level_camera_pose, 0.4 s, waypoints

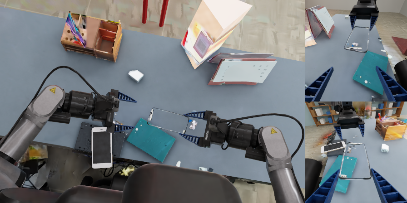R 177 901 121, -90 37 23, 26 5 96, 68. L -14 911 161, 93 35 -7, -6 -4 -100, 91. Camera 1037, 6 97 22, 100 -7 0
R544725280410537523526505596068 L497728290593535493494496400091

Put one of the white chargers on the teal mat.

R573724281431556545561512578050 L495731301586549513520491402092
